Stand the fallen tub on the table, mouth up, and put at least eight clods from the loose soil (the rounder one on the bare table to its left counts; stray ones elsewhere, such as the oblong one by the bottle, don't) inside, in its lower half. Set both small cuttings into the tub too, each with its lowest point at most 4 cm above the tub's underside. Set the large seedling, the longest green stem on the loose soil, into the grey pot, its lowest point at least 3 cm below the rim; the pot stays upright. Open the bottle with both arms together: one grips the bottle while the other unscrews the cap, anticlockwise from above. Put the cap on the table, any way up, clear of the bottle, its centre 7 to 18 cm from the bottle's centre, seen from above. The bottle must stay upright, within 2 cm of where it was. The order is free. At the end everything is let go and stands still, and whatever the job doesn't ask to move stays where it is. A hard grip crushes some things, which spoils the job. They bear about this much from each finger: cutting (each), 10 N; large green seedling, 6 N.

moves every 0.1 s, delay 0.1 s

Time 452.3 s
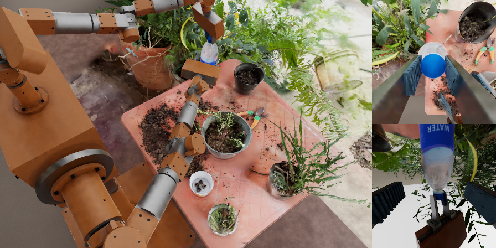C558 R531740492529523593405496531088e498698349 L534732512518597513559500419031e450668470

hold
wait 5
L499501497
L499500493502500501500
L498500491503500501500
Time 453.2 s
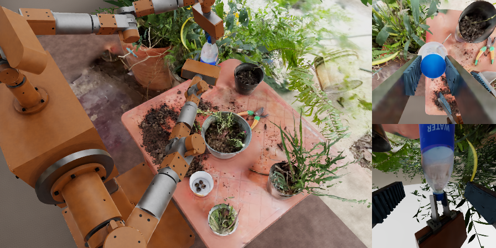C558 R531740492529523593405496531088e498698349 L534732511518597514560501420031e449670470

L498500489503501501500
L497501488503500501500
L497501487503500502500
L499501492
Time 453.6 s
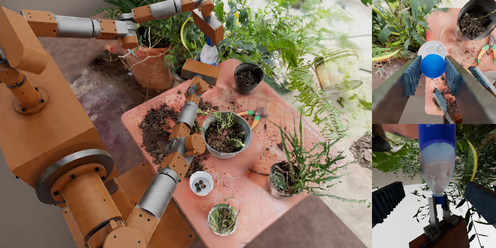C558 R531740492529523593405496531088e498698349 L533732506516597519559506420031e448676469

L499501491502500501500
L497500488503500501500
L498501489
L498502490502500501500
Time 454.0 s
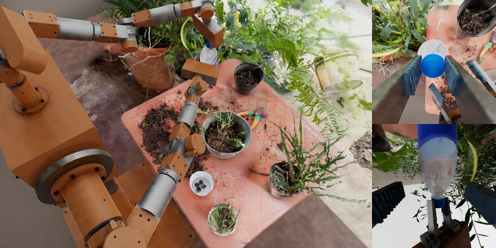C558 R531740492529523593405496531088e498698349 L532732503515596522559509420031e448679467

L498501488503499502500e503510489
L498501489e503509489
L499502488502500501500
L498502490
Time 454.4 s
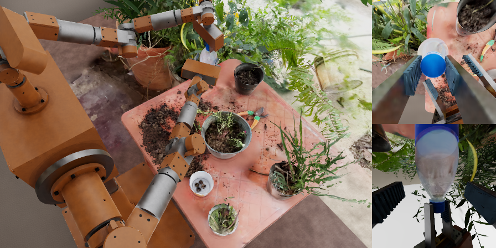C558 R531740492529523593405496531088e498698349 L531732498512596526559514421031e449682464

L498502490502500501500
L498501493
L499502493501500501500
L499502494502499501500
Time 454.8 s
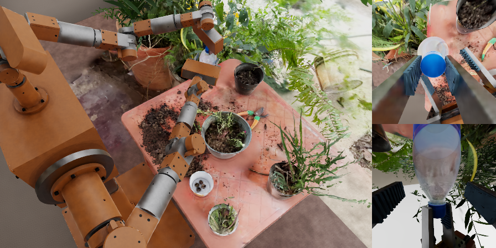C558 R531740492529523593405496531088e498698349 L531732495511595529559517421031e449685462

L499501493
L499501494501500501500
L499502495
L499501495501500500500
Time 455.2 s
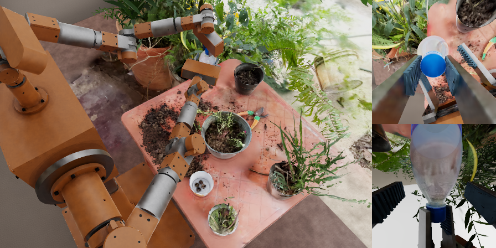C558 R531740492529523593405496531088e498698349 L530733493510595530560519422031e449686461

L499501496
L499502496501500501500
L499502496
L499501495501499500500
